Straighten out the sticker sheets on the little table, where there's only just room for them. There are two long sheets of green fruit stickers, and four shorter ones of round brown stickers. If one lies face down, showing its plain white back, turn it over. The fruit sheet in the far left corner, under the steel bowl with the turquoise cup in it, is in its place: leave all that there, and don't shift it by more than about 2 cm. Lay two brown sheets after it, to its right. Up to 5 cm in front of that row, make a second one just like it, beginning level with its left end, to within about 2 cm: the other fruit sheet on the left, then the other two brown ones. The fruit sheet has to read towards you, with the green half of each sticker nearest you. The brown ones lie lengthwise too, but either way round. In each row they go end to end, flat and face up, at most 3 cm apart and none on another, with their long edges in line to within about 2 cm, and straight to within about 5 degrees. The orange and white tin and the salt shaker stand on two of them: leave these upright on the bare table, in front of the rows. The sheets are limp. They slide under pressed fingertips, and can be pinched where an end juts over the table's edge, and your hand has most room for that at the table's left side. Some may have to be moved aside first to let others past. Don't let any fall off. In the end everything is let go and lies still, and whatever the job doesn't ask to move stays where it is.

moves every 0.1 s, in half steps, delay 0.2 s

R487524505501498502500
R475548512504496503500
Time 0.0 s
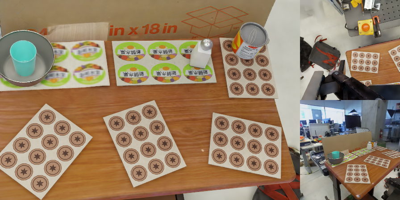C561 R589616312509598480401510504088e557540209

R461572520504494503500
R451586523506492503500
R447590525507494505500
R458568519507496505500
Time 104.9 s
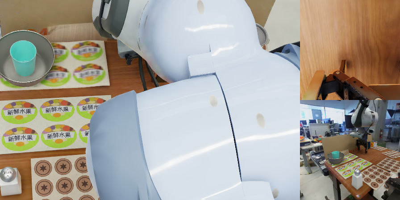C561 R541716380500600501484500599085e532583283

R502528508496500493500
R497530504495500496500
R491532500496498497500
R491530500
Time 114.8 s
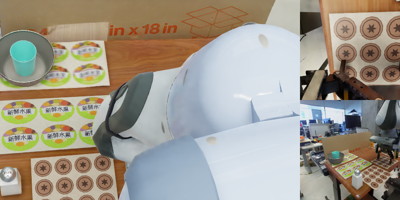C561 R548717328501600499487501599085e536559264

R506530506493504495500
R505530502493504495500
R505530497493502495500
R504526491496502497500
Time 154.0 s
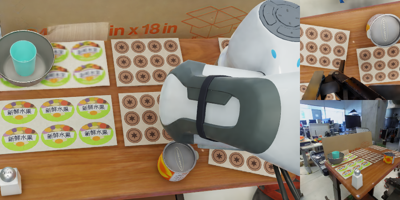C561 R562689335501600503400501496087e556546247

R543520570492502502500
R548520581492502502500
R540520567493500504500
R539522570493500504500
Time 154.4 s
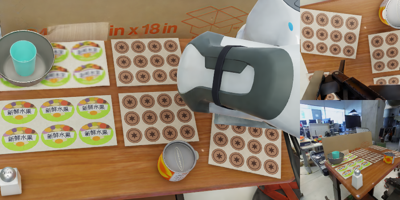C561 R569688344502600503400502498087e557549252

R541522573493502504500
R546522582494502506500
R535522567494502506500
R537530571494502506500
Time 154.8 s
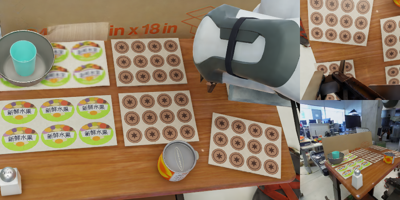C561 R575688354503600502400503501087e558553259

R538538573494502506500
R540542581494502506500
R543558581496502505500
R543572581496502505500
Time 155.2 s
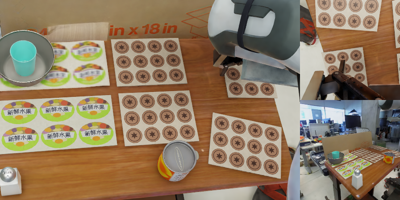C561 R582689363503600502400503504087e560558265

R539582579494500506500
R526570559494498506500
R521570555495498507500
R516568549495500507500
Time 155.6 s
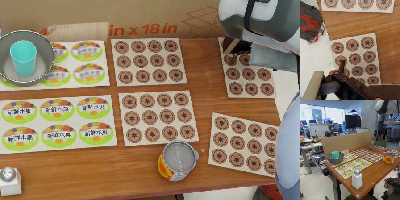C561 R589695373504600502400504506087e563566274

R514566545497500506500
R512562542497498506500
R508558535497498506500
R500546525495498507500
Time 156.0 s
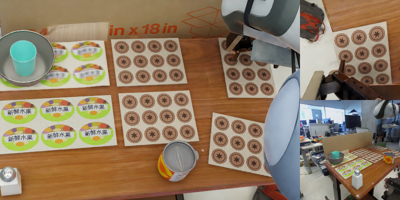C561 R593702379504600501400504507087e565574280

R497542520495498507500
R495540516496498509500
R494540515498498508500
R495540512498496508500
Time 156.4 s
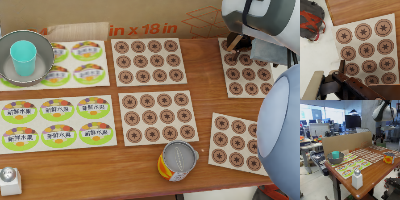C561 R595706382504600501400504508087e566579283

R495542512497496506500
R493542513497496506500
R493538513498496508500
R491534509498496508500
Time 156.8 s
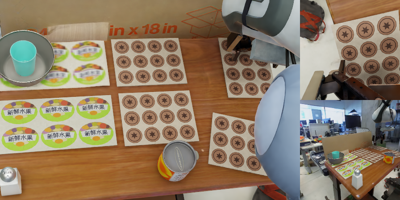C561 R596708383504600501400504508087e566581284

R490528508498496508500
R490526506498496508500
R487524505498496508500
R487524505498496508500
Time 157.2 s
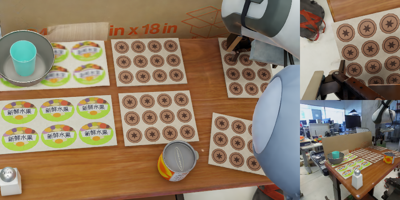C561 R597710384504600501400504508087e567583286

R490522503497498506500
R495516503
R497508502
hold
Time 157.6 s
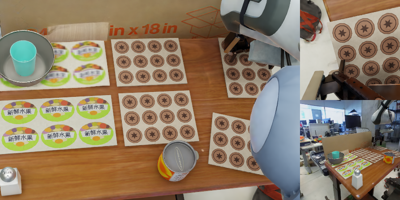C561 R595712384501600500400501507087e567585286

hold
R499494498
R501496497
R500498496
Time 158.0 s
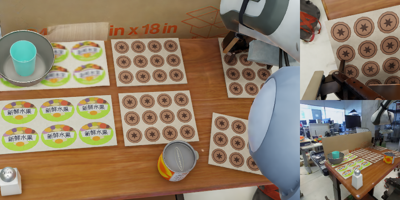C561 R595713385501600500400501507087e567586287

R500498496
R500498496
R500498496
R500498496
R500498496
R503508494502488499500
R507518492503478498500
R508524498503474498500
R508530507504474495500
R509530511504478495500
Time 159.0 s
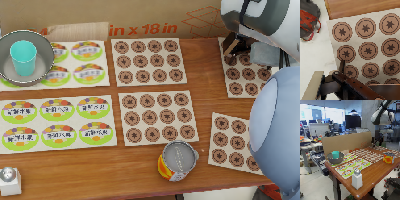C561 R595714384500600499400500501087e567586287

R507532512504480495500
R508534510504486495500
R508534507503488494500
R505532502502488495500
